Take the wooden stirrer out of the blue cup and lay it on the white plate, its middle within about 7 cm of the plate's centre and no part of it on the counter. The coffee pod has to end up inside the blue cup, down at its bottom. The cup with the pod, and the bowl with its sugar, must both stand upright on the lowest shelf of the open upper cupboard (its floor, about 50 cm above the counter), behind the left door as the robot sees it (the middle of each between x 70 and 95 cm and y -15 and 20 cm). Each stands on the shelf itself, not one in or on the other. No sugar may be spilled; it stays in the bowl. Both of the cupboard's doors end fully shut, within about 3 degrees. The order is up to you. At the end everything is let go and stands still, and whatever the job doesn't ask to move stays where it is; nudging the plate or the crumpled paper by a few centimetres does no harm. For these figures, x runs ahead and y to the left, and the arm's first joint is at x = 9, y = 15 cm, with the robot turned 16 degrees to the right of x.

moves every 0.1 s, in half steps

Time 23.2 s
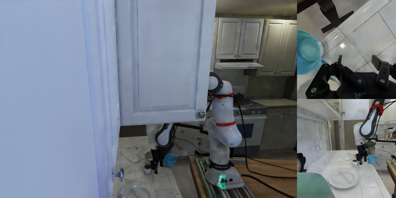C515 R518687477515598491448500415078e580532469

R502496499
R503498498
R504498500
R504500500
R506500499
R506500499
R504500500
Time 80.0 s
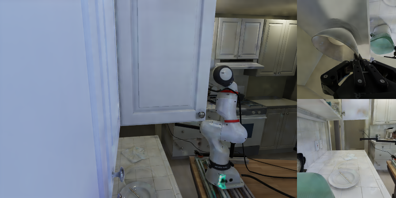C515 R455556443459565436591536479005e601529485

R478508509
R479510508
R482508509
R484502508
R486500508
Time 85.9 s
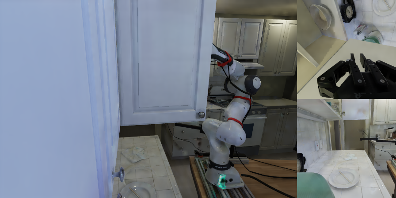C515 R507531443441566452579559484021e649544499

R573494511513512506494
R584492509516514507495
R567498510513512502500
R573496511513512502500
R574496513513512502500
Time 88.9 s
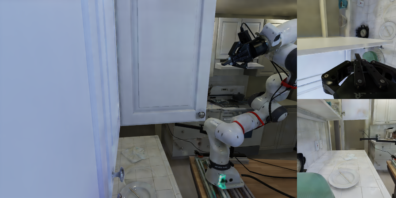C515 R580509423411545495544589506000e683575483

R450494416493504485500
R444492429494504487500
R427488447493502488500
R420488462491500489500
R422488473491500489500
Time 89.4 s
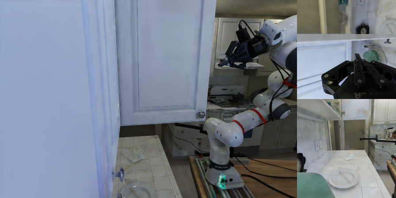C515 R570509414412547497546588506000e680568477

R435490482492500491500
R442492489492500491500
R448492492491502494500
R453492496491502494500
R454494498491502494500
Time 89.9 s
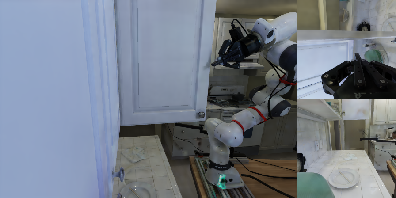C515 R563509412412548496547588506000e678564476

R458494500493502493500
R461496501493502493500
R461496501494502494500
R461494501494504494500
R462494503494504494500
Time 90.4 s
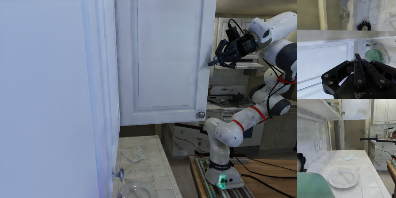C515 R560509411412548495548588506000e677562475

R466494502494504494500
R472494504494504494500
R474494504494502494500
R477494505494502494500
R479494504494502494500
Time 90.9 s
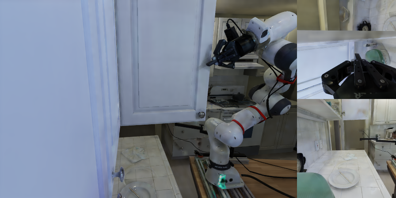C515 R558509411413548495548588505000e676561475

R479496504494502494500
R480496503495502496500
R487494498
R495494496
R503494493
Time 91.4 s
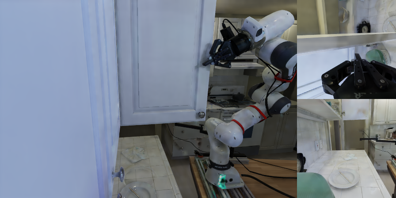C515 R555509412413550495549587503000e675559474

R507496496
R508500497
R506502499
R504504500
R503506501
R503506501
R504506502
R504506502
R504504502
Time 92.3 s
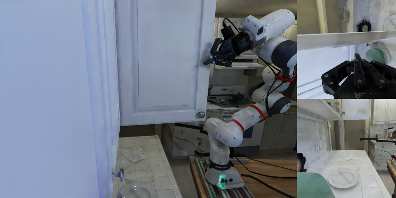C515 R555508411413550494549587503000e675559474

R502504503
R502502503
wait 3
R499500517
R497500533
R490500560
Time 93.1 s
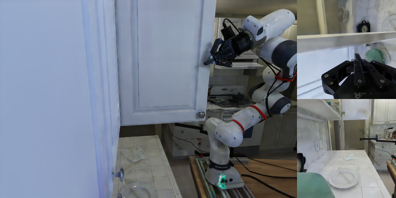C515 R556508413414550495550587502000e675560474

R486502584
R481504601
R478506608
R476508602506496501500
R472508602506496501500
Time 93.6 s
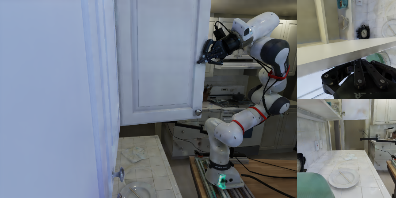C515 R553507429414551495551586500000e677562478

R467510598506494501500
R464510598507494503500
R468508569507494503500
R461508566505494504500
R455506568506494506500
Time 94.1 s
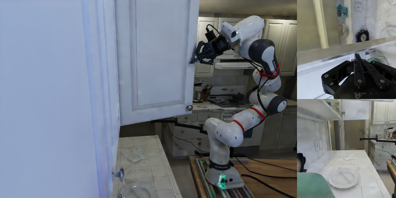C515 R550508445415552495552585500000e677564482

R445504579506492506500
R454504559506492506500
R446504562506492506500
R442504562506492506500
R433504570506492506500
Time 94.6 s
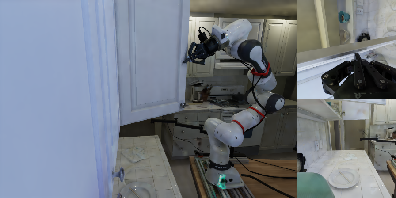C515 R544508458414551495551586500000e676564486

R440504551505492504500
R431504552507494503500
R423502550507492503500
R413502557507492503500
R424502540507492503500
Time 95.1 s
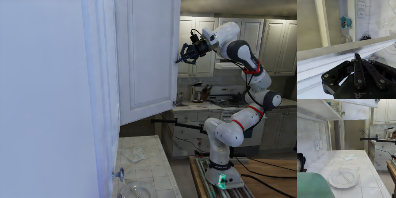C515 R536508470414551494551586500000e674562489

R418502542507494503500
R411500543507494503500
R404498550509494504500
R419496536508494502500
R412496536508492502500
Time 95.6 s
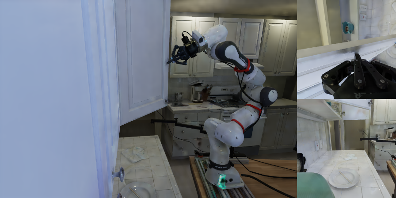C515 R526509479414551494551586500000e669558491

R403492534507492503500
R393492540507492503500
R409494528508494502500
R402494528508494502500
R395492525508494502500
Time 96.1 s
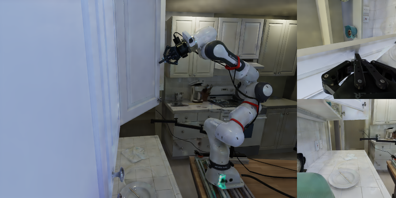C515 R515509487414551492551586500000e663553494

R386492528508494502500
R403494518508494502500
R395494516508494502500
R389494515509494504500
R381494517509494504500
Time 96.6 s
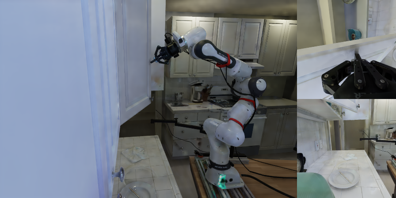C515 R502509493414551492551586500000e655546496

R400494510509494504500
R393496505508494502500
R388494501508494502500
R376494502508494502500
R395494494508494502500
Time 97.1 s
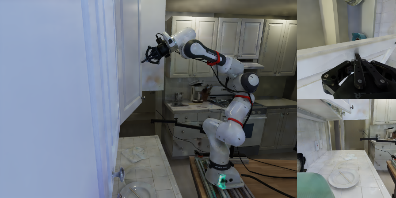C515 R488509498414551492551586501000e644541497

R389496491508492502500
R388494487507492503500
R386494484505490504500
R397494482505490504500
R405496479507492503500
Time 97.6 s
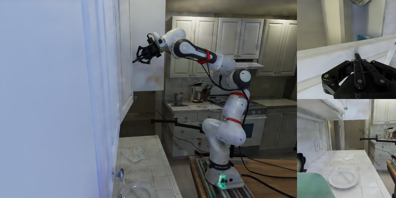C515 R475509500414551491551586502000e633536497

R416496475507492503500
R425494474507492503500
R431496472505490504500
R436496474505490504500
R441498473505492504500
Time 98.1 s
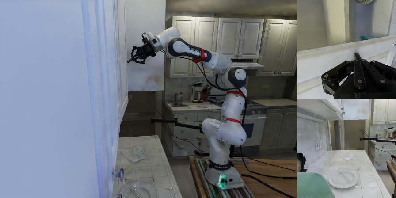C515 R467509501415551490551586503000e626534496

R445498473507492503500
R446498470507492503500
R446498470505492504500
R450500470505492504500
R458500470505492504500
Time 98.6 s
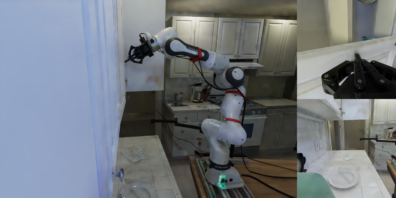C515 R463508501415551489551586503000e623533496

R463500471507494503500
R468500471507494503500
R468500471505494504500
R468502471505494504500
R473502475504494502500
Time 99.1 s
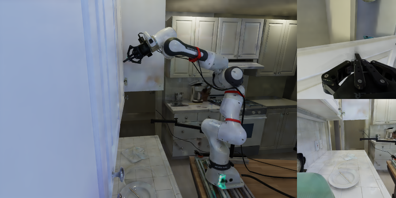C515 R461508498414550489550586505000e621532495

R479502482
R489500493
hold
hold
hold
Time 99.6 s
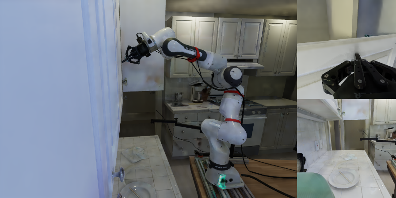C515 R459509497414550488550586507000e620532495

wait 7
R523498502
R548498505
R576504516
R602512528
R621524536500502500500
R606530526
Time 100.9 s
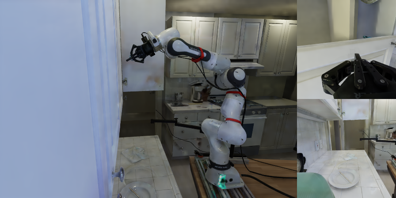C515 R468507501413548488548588505000e627534497

R600540532503500501500
R593550539503502501500
R591556552
R576548540504502502500
R577546541505502504500
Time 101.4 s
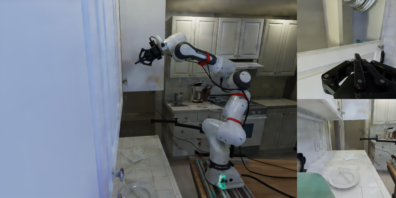C515 R479511511412547488547588504000e639540502

R576548547504502507500
R579552555504504507500
R567544543504502507500
R570544544504502507500
R572544545504502507500
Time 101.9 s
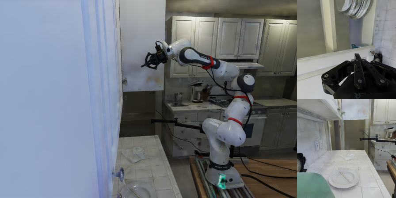C515 R489517521411544489544590503000e648547505

R578548553504504507500
R568542540504504507500
R569544539504504507500
R570544541504502507500
R573548549504504507500
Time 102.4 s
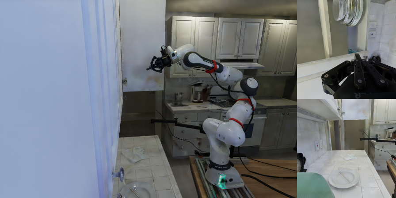C515 R498523532409541491541591502000e656554507

R563540536504502507500
R565542537504502507500
R568542538505502508500
R573546546507504507500
R565540533506504506500
